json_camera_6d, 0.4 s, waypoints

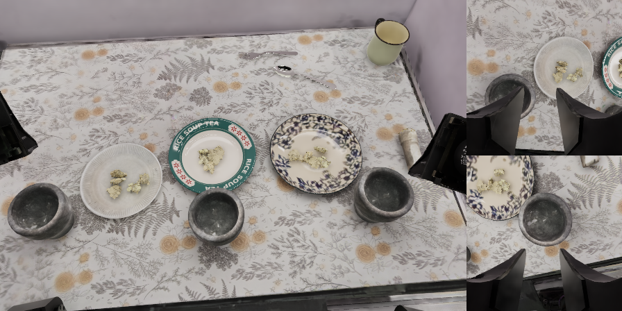R 322 27 590, -1 -10 99, 94 33 5, 39. L -351 -18 584, -6 -27 96, 95 -31 -3, 40. Camera 746, 0 -47 -88
{"right": {"position": [0.322, 0.027, 0.590], "rotation": [0.337, -0.937, -0.091, 0.941, 0.334, 0.047], "gripper": 0.039}, "left": {"position": [-0.351, -0.018, 0.584], "rotation": [-0.309, -0.909, -0.279, 0.949, -0.313, -0.031], "gripper": 0.040}}

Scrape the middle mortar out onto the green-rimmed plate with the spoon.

{"right": {"position": [0.320, 0.028, 0.586], "rotation": [0.342, -0.934, -0.105, 0.940, 0.340, 0.039], "gripper": 0.040}, "left": {"position": [-0.341, 0.014, 0.590], "rotation": [-0.338, -0.933, -0.120, 0.941, -0.336, -0.043], "gripper": 0.040}}
